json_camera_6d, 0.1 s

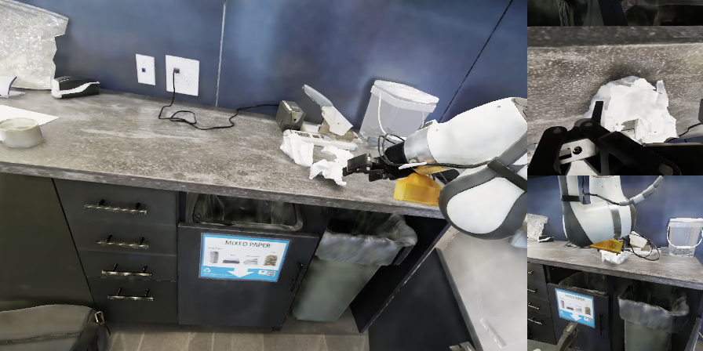R 247 0 651, -41 25 88, -91 -16 -38, 88. Camera 391, 18 -83 -53
{"arm": {"position": [0.247, 0.000, 0.651], "rotation": [-0.049, 0.953, -0.298, -0.911, -0.165, -0.378], "gripper": 0.088}}

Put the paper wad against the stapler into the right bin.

{"arm": {"position": [0.237, 0.006, 0.685], "rotation": [-0.035, 0.955, -0.296, -0.907, -0.155, -0.391], "gripper": 0.088}}
